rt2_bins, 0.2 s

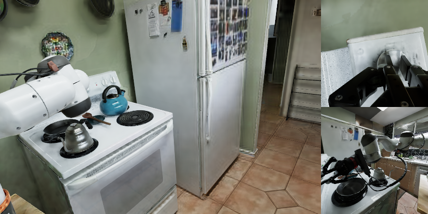R 432 672 194, -26 94 -24, 24 30 92, 19. Camera -78 -605 555, 78 51 -37, 52 -85 -8

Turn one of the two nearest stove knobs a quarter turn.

0 128 128 128 128 128 128 254
